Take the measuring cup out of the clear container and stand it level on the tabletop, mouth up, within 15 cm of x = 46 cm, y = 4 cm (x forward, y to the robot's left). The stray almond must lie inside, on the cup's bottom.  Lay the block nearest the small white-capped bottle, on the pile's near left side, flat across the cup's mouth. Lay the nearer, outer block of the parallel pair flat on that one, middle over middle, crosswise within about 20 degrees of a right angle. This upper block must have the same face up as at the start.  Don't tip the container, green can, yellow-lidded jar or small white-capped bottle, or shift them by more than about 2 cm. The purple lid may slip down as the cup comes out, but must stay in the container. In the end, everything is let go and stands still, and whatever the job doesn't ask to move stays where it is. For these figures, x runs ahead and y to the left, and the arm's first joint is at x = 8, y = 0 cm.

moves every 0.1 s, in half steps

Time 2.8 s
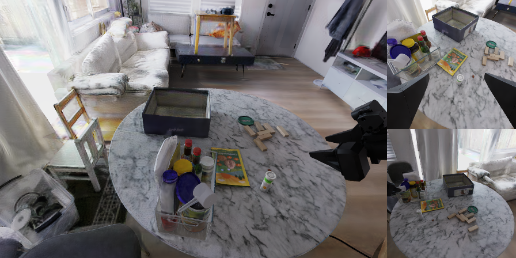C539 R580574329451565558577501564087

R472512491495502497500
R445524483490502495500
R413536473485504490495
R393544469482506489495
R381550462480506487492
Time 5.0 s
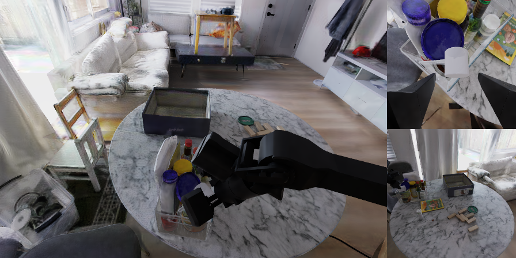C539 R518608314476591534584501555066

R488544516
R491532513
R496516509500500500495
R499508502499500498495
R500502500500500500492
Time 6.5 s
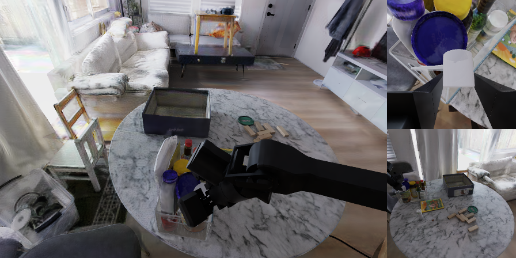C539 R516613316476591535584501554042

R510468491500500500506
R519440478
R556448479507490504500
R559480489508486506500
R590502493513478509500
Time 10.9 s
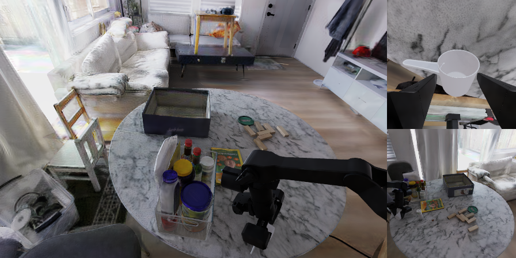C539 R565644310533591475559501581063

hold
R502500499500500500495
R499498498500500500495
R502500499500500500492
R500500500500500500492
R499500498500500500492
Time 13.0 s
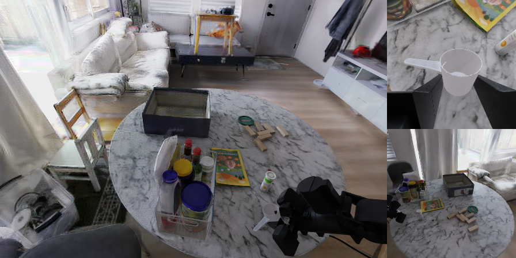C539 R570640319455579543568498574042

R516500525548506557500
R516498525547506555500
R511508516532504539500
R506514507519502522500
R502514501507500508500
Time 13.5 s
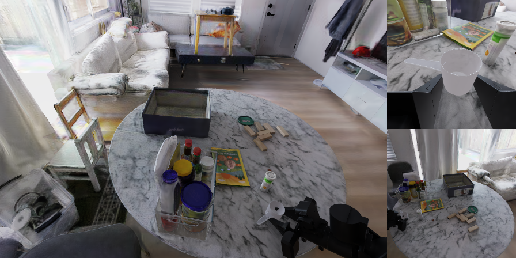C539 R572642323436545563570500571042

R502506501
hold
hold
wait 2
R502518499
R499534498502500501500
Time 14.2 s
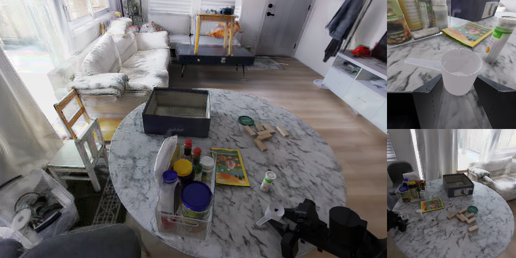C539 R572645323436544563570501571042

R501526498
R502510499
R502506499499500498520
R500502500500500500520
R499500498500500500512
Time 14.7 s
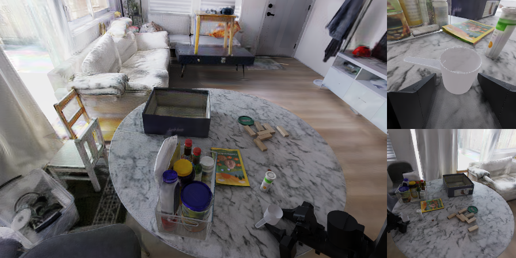C539 R572647323435543563570501571064

hold
hold
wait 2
R519494480494500493500
R539484464491500490500
R531466470482500482500
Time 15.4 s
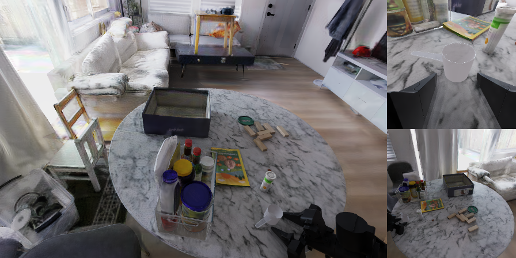C539 R576644319437548561570501571063

R511446488479500479500
R504422507468502470500
R503402518461504466500
R514402563453518468495
R523416602452528470495
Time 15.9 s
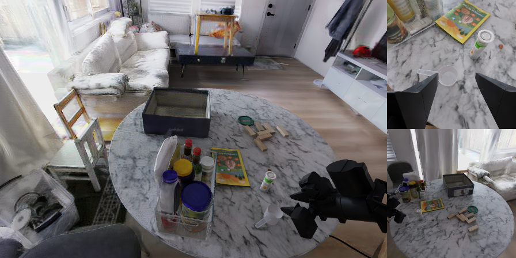C539 R579624326458580544576504565057

R527430628452536472492
R529440627450536473492
R529480629450538473492
R527512630450538473492
R519524578468522482492
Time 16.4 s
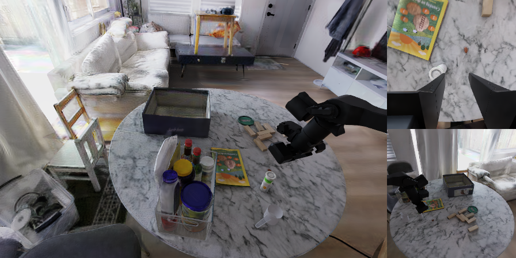C539 R585617357489598514593505536037

R513558559478516488496
R511598566477518486494
R511600559478516488500
R510576543483514490500
R502536522493506496500
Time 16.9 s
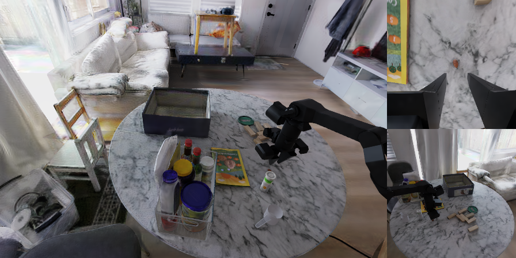C539 R588636369499600498597502523032

R500512506
hold
hold
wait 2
R501530502500484500500
R500558506502466499500
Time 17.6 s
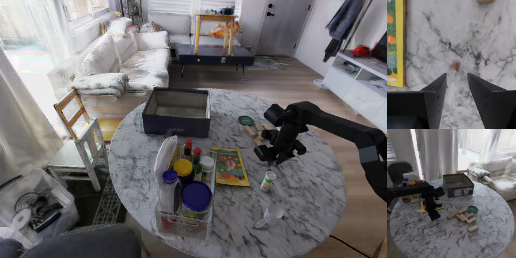C539 R588638369499600498597501526032

R502560506500474500500
R498546501500488500500
R498522501500498500495
R501510498499500498495
R500500500500500500492
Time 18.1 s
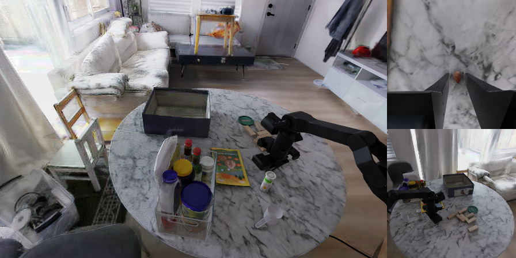C539 R588648370499600498592502538024

R500500500500500500492
R500500500500500500492
R500502500500500500494
R500502500500500500493
R500500500500500500495
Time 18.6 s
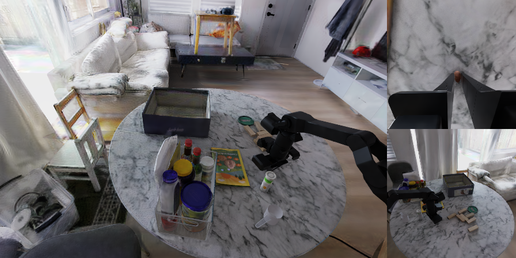C539 R588648370499600498592501538009

R500500500500500500495
R500500500500500500495
R499466498500500500506
R501430498
R492392471
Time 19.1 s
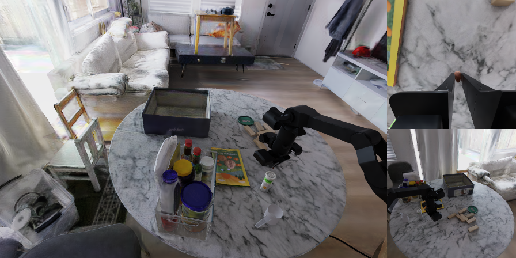C539 R588639369499600498592501538009

R486376446500502500500
R472392412
R469414392498504501500
R461472374498506501500
R459512366
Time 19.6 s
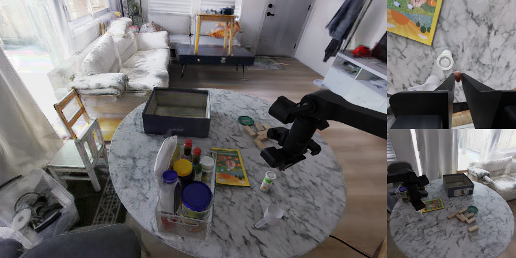C539 R580619345500600497593501536009

R458540364501504502500
R458548369501506502500
R471552408
R483554449
R495532483
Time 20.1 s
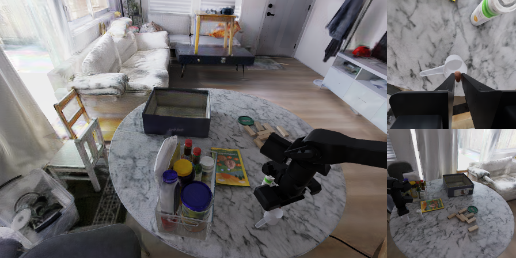C539 R573630322499600498594501533009

R498510494
hold
hold
hold
hold
R501520502
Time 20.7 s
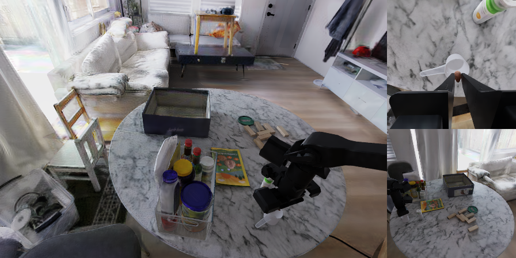C539 R572632321499600498594501533009

R501540504
R501542502
R499532502
R498516501
R500508500
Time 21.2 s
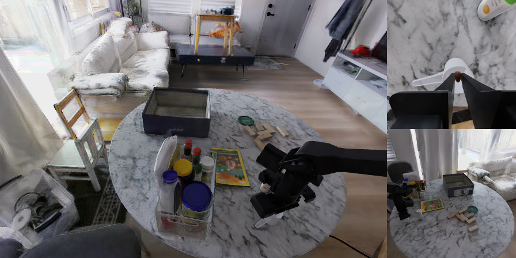C539 R573639322499600498594501533009

R500502500500500500514
R499502498498500501507
hold
hold
hold
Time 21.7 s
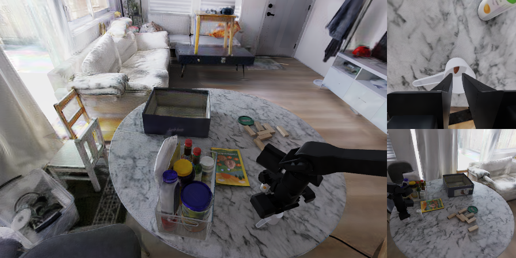C539 R573639322499600498594501533015

hold
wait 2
R502468499
R502438499
R508420535507500502500
R517420572514502504500
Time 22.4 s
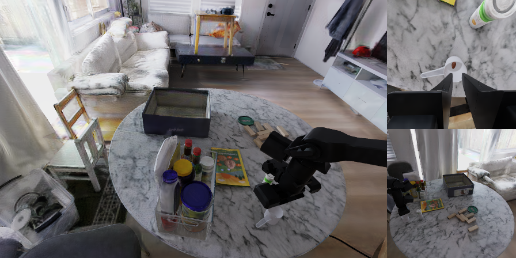C539 R573628326498600500594502533015

R525436607521502506530
R528454623524502505530
R528472633527502507516
R529480635525502507500
R530496637525502507500
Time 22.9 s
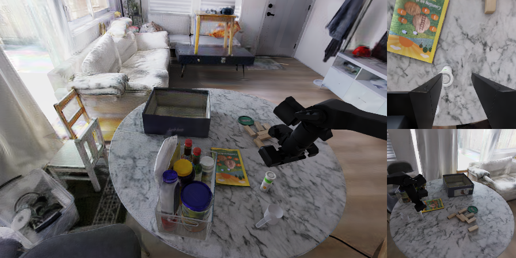C539 R580619357492598520595501531045

R531512635525502507500
R528530631525502507500
R527542628525502507500
R526550624523502508500
R525552622523502508500
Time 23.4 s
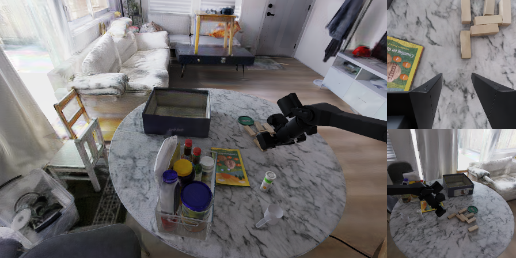C539 R587630390486591540595501530045

R520542596518502505500
R514528571514500504500
R506512534507500502500
R501504510
hold
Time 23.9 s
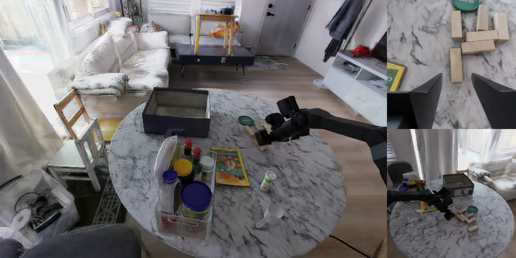C539 R590636401484587547595502530045

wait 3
R498520515500498500500
R494540529500494500500
R492548529
R493542527
R494530521
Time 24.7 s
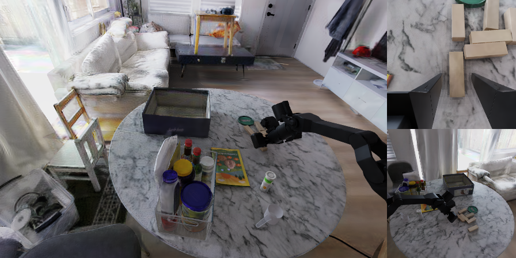C539 R589644406483587546595501532045

R492524517
R498512509502498499495
R501502504502500499495
R501502498500500500492
R500498500500500500492
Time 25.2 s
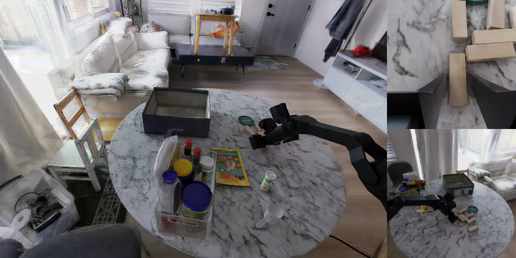C539 R588647408483587547595501533031

R500500500500500500492
R501500502500500500492
R500502500500500500492
R498502499500500500492
R500500500500500500495
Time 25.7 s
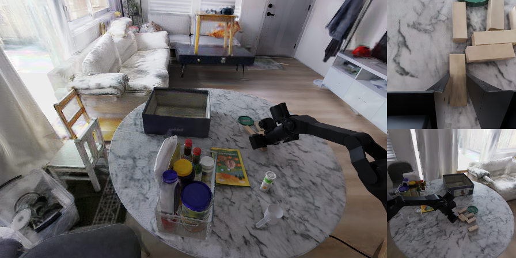C539 R588647408483586547595501533022

R502502499498500501495
R503472480500498500492
R506444463500498500495
R496430422500496500495
R482430389500492500495
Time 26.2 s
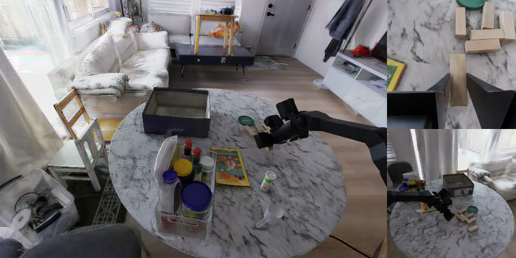C539 R588636397482587546594501535021

R475438370500490500506
R475438370500490500500
R475440370500488500500
R476442369500488500500
R475450366500488500500
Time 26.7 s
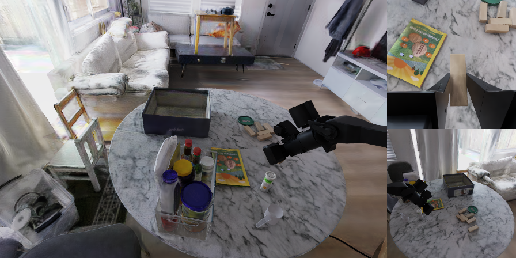C539 R581620365477587544590501544021

R474456362498490501500
R472480360499490502500
R471502358501488502500
R473538366500488500500
R474562374500488500500
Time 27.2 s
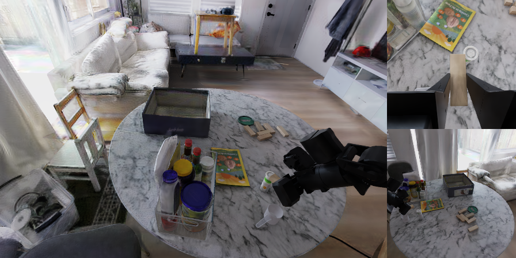C539 R575619333473587542585501553021

R482570418500494500500
R491566461
R497534490
R499512496
hold
